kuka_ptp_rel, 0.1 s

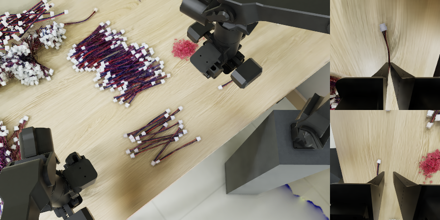R joints -36 92 65 -65 0 -76, 252 -233 70, -4 0 -100, 100 5 -4, 15. L joints 36 86 50 -55 0 70, 215 226 32, -1 1 -100, -100 3 1, 2. Camera 35 94 796, 27 -20 -94, -60 -80 0

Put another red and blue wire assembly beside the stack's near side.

R: PTP_REL {A1 4.28, A2 3.31, A3 2.43, A4 0.80, A5 -0.04, A6 5.11}
R: GRIP(15.7)
L: GRIP(0.0)
